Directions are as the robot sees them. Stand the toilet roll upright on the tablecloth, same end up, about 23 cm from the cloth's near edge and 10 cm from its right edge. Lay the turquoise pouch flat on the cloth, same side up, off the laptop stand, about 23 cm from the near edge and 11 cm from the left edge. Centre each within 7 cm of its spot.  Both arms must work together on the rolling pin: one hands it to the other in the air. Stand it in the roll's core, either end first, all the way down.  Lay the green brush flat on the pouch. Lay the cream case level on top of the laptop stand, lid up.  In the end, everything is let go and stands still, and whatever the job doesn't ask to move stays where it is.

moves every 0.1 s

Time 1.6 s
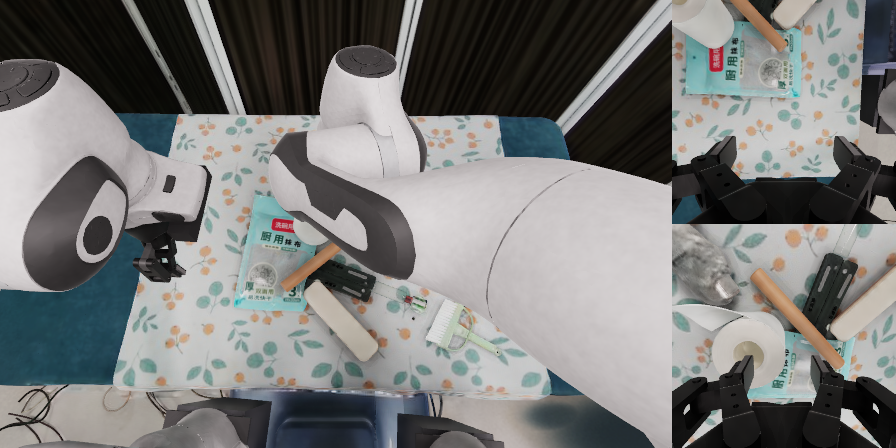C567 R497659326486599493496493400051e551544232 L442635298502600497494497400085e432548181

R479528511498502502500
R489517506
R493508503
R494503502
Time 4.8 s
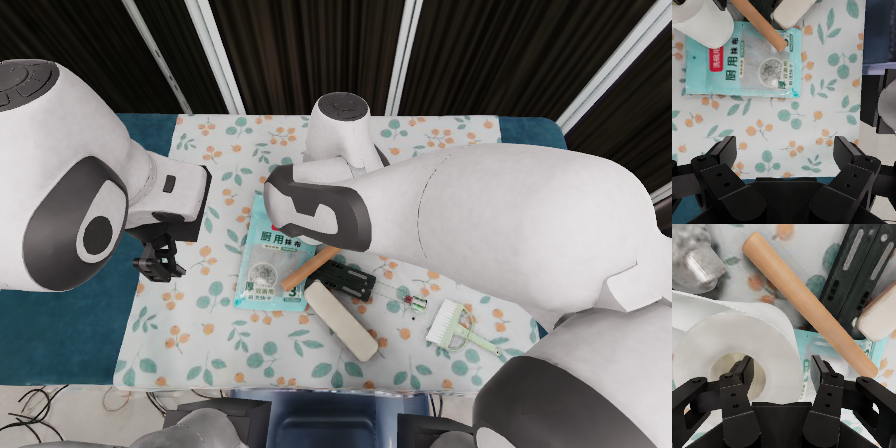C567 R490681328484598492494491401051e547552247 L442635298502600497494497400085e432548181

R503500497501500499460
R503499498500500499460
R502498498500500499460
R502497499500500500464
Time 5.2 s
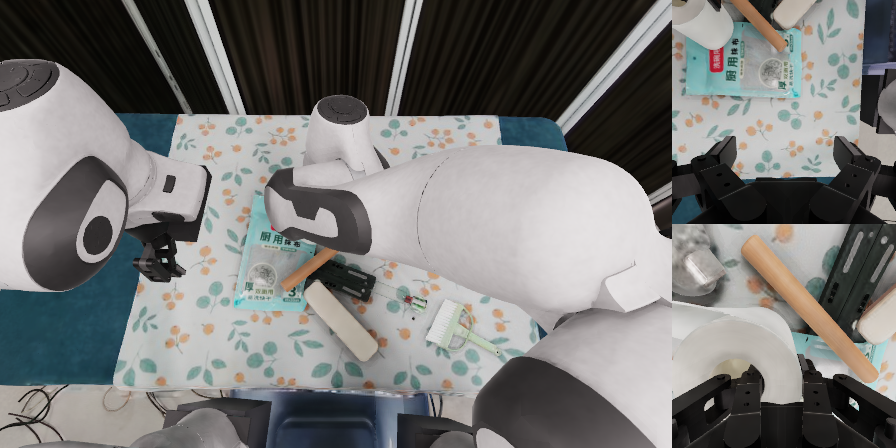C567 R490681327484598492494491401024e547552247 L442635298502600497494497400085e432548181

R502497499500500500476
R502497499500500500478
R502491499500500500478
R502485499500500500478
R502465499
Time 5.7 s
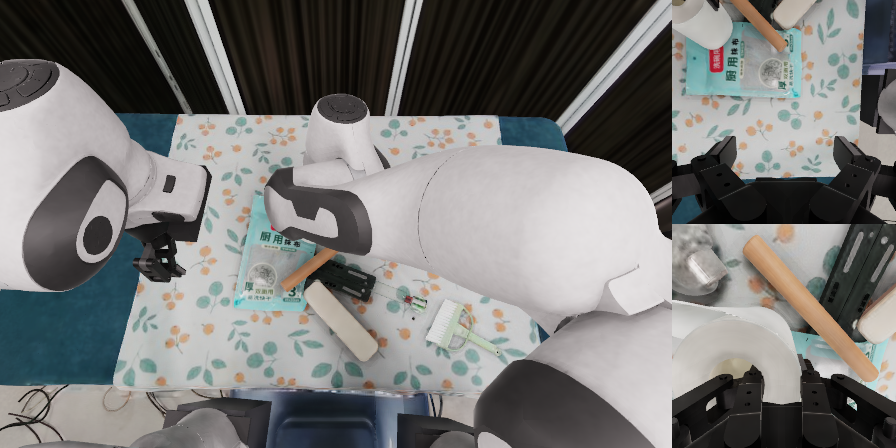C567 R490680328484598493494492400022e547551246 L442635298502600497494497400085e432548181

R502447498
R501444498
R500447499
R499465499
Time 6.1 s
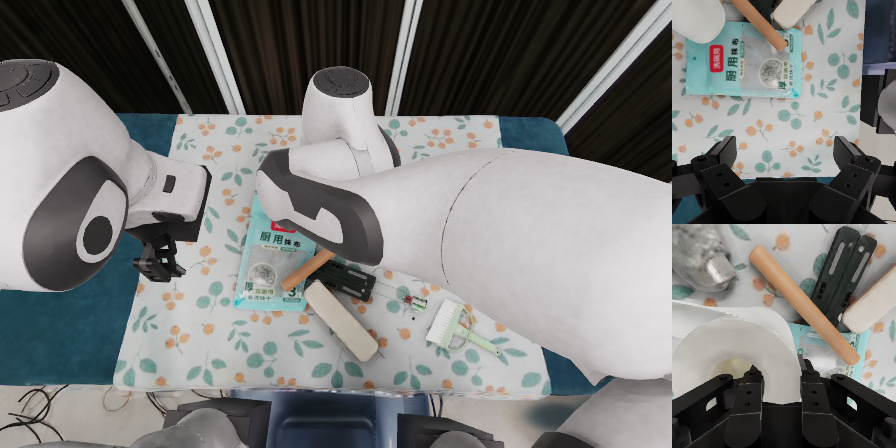C567 R491666327486599494495493400022e548547239 L442635298502600497494497400085e432548181

R499482499
R498494500498500502490
R498499500497500502490
R498500500497500502490
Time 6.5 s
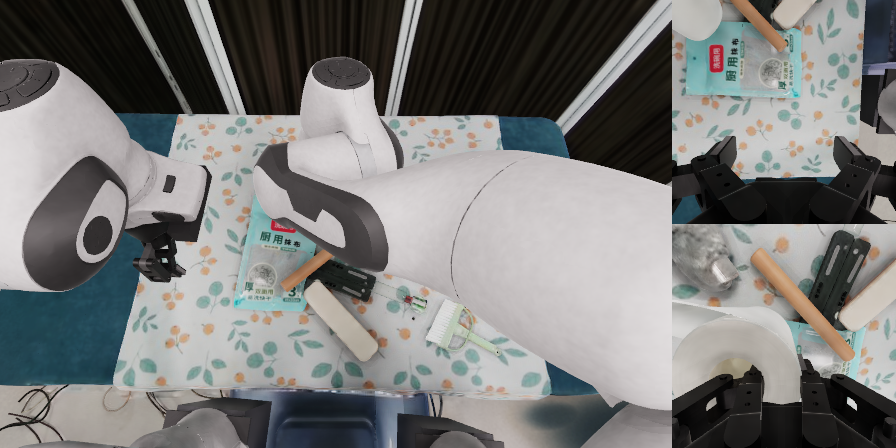C567 R491663327486599494495494400022e549546236 L442635298502600497494497400085e432548181

R497500500497500502490
R497499502498500502490
R496499503
R496499503
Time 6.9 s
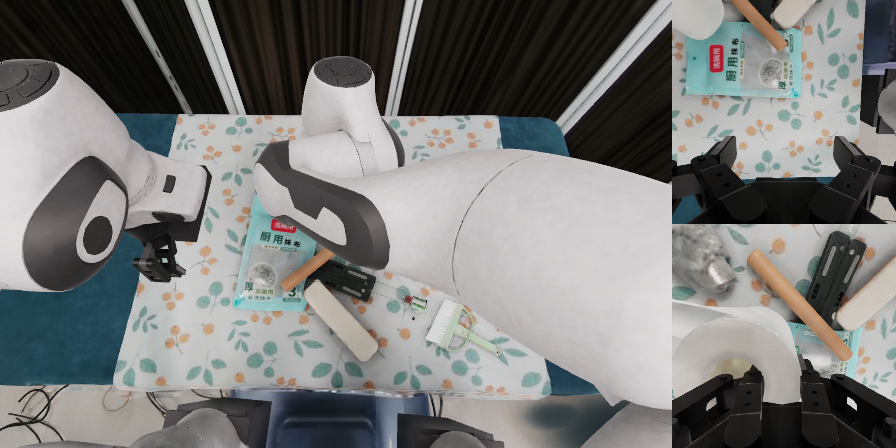C567 R492663326486599493494492400022e549546236 L442635298502600497494497400085e432548181

R496500503
R497501502
R497502502
R498502501
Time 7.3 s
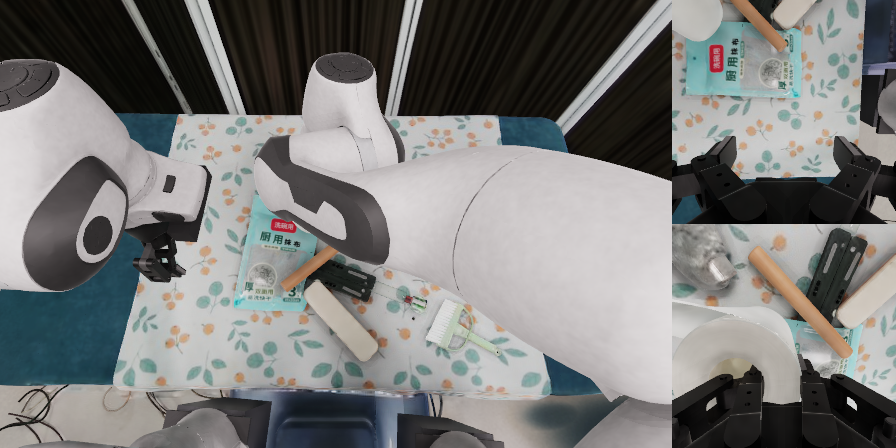C567 R491663327485599493495492400022e549547237 L442635298502600497494497400085e432548181

R498502500
hold
hold
hold
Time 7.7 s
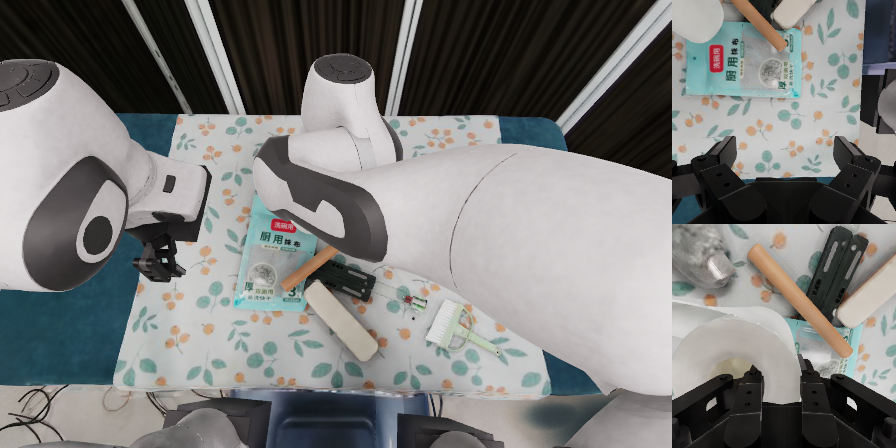C567 R490663327484598492495491401022e549547238 L442635298502600497494497400085e432548181

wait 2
R509497497 L506505502500497500500
R517494495 L512511504500495501500
R540488488501501498490 L530526509500488502492
R560481480502501497490 L546540513500482502492
R578477471502501495490 L559554516499477502487
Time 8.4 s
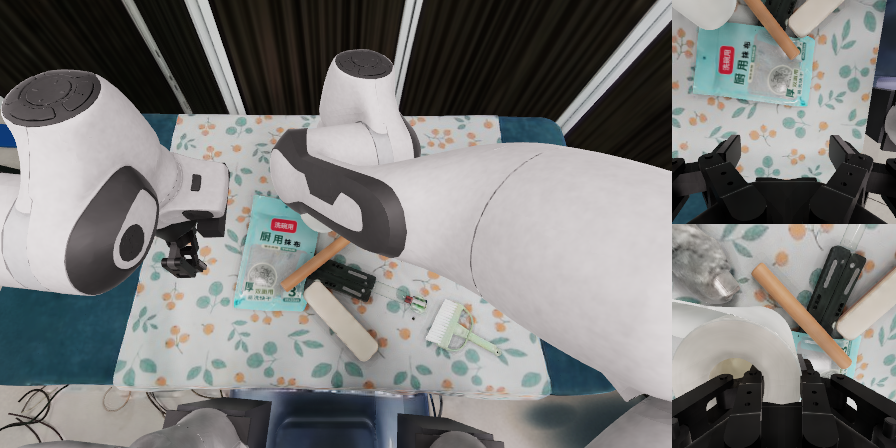C567 R500662327485599492495491401022e551546235 L450639300500600501506501400077e434547185

R588474464503501495490 L564562517497475503494
R592477460504501495490 L564564518496473503488
R591482458504501495490 L565564520496473502493
R590489458504501495490 L565563521496473501487
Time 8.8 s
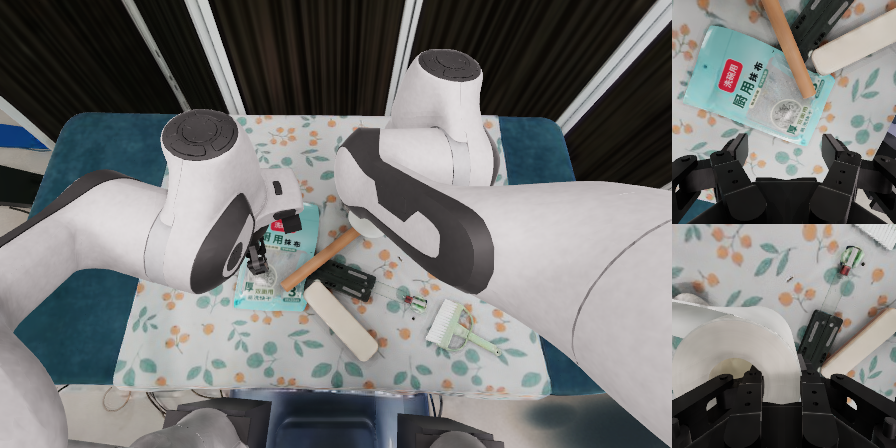C567 R526657321489599494494493400022e555541221 L468656305495600501532503405065e439542201

R589495458504500494490 L567560523496473501494
R588501460504500494490 L566560524495473501488
R589505461504500493490 L564560526495473502494
R588511464504500492490 L550558524496478501492
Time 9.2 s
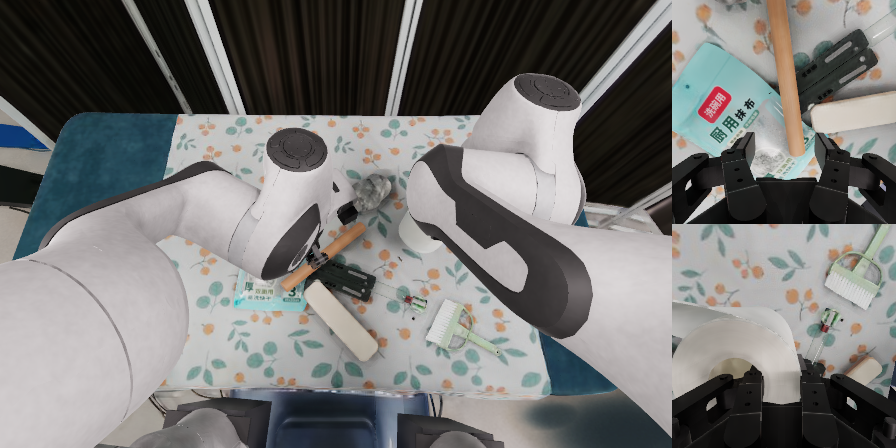C567 R552658312491599495493494400022e558540210 L487671309493600498556502417053e445541224

R587515465505499492490 L539556521496483500500
R584521467505499492490 L522546515496490500500
R581525467505499493490 L511535510497494500500
R569529471504499493490 L505521507499497500500
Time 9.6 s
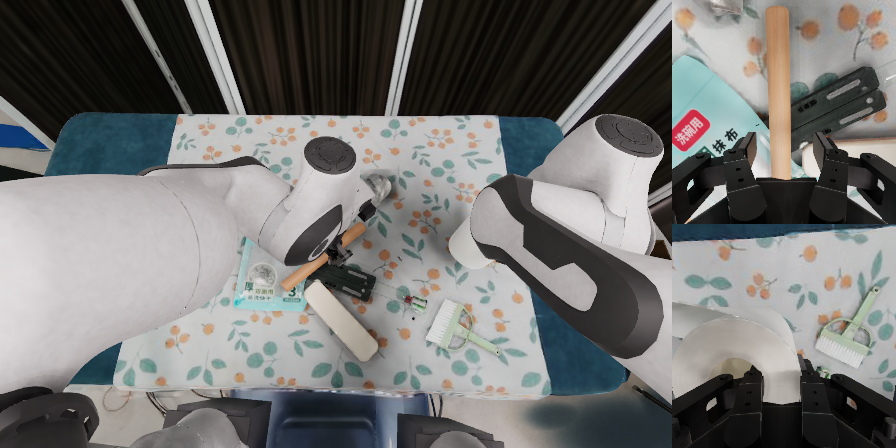C567 R578664305496600498492497400022e561540207 L494684312494600494564499423051e447545242

R557533474503498494490 L501510506
R534538483502498495490 L499505505
R517543490501498496490 L499503505
R506540496500498496490 L498503505
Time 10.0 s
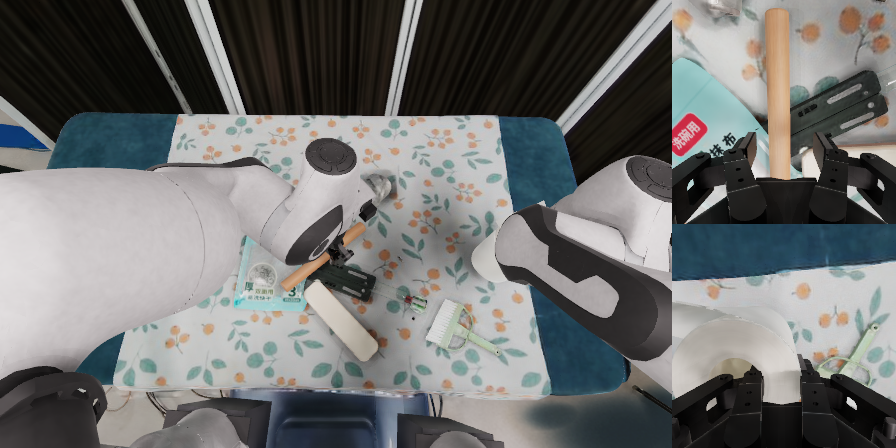C567 R589673300498600500491500400022e563540210 L495685313494600494564499423051e447545244

R502536498500498497490 L498504504
R502526499500498497490 L499504503
R501518499500498497490 L500504502
R501510499501498498490 L501504501
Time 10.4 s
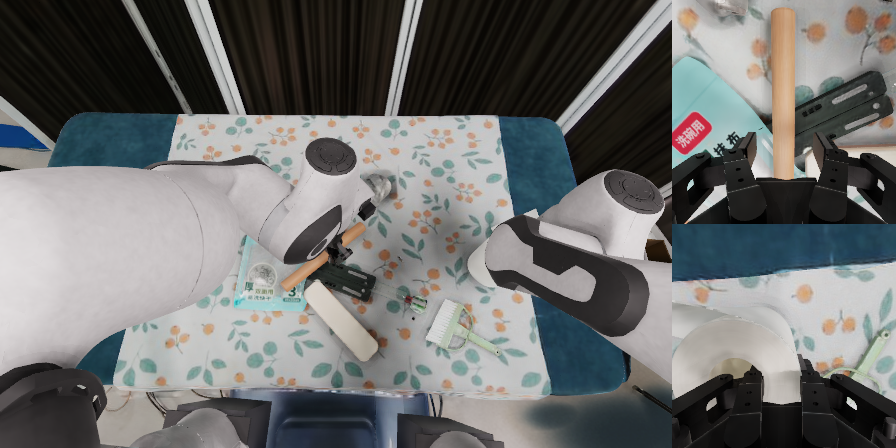C567 R589681300498600499491499400022e564541217 L494685314494600495565501424051e447545244

R500505499501498498490 L501503501
R500502499501498498490 L501502501
R500502499501498498490
R500502499501498498529
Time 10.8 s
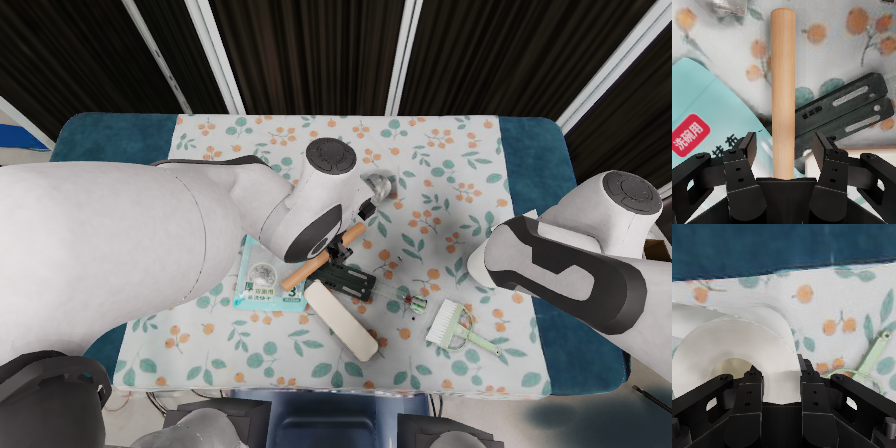C567 R589681300498600499491499400022e564541218 L494686314494600495565500424051e447546245

R500502499501498498529
R500502498501498498529
R499502498501498498521
R499502497500499499509
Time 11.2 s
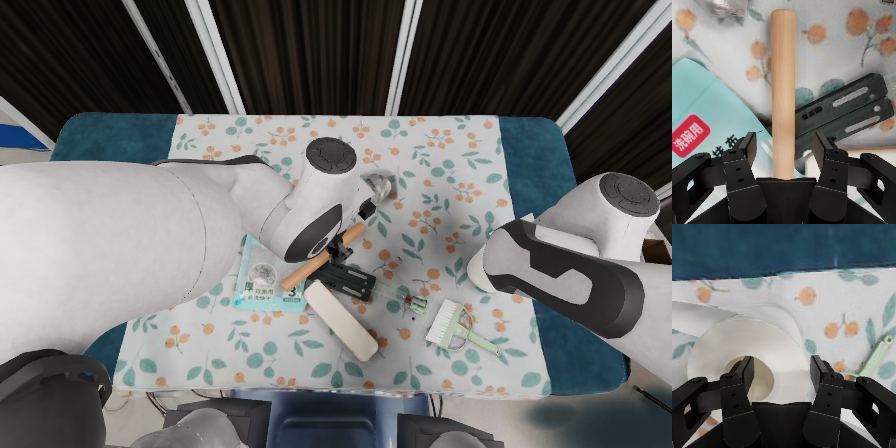C567 R590682300500600500494500400051e565541218 L494686314494600495565500424051e447546245

R499501498
hold
hold
hold
hold
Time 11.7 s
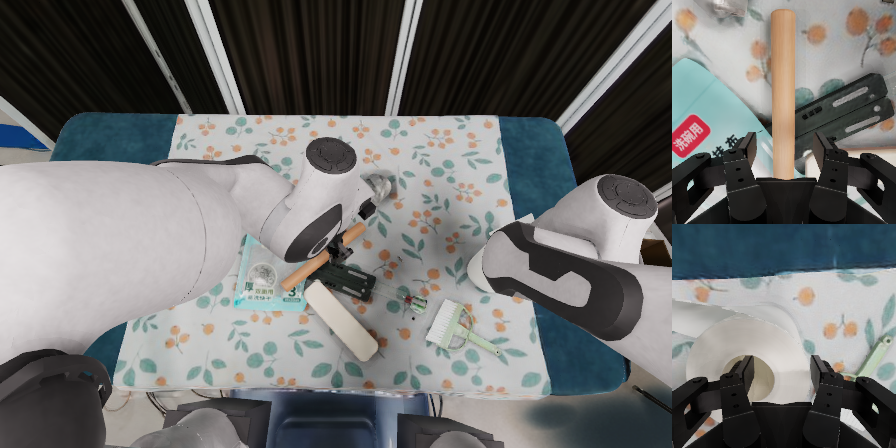C567 R590682300500600500494500400051e565541218 L494686314494600495565500424051e447546245

R500489500 L500504499
R500480500 L500508500499500501500
R498456501500500501500 L500519500
R496433502500500502500 L501530500
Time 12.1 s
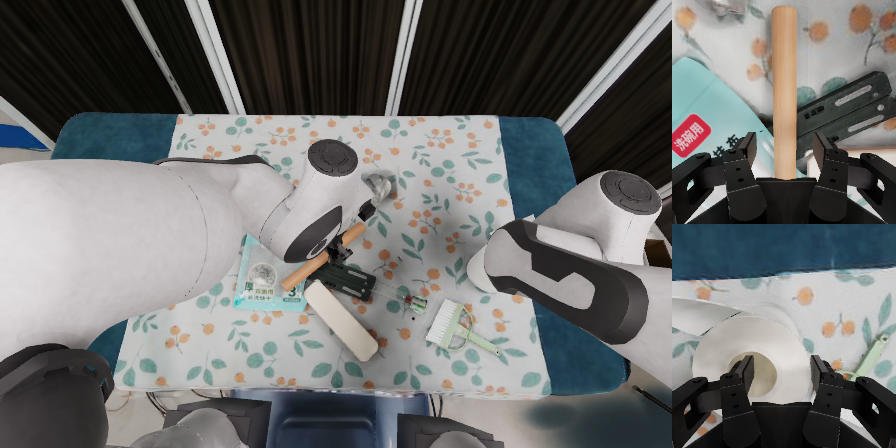C567 R589678300500600499494499400051e564541215 L494687314493600495565501424051e447546247

R483426510501500511500 L502536500
R471429516503499519500 L503539499
R455444523503498529500 L504532499
R446459529503497535500 L505523500
